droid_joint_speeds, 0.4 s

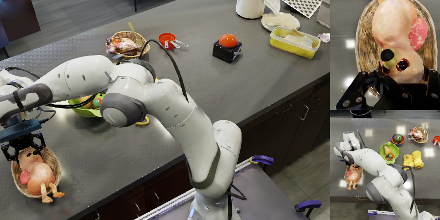R joints 38 41 4 -77 15 100 38, 438 484 53, -43 2 -90, 5 100 0, 72. Camera -443 454 1118, 58 -35 -73, -52 -85 0

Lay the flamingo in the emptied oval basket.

[0.00, 0.00, 0.00, 0.00, 0.00, 0.00, 0.00, 0.64]
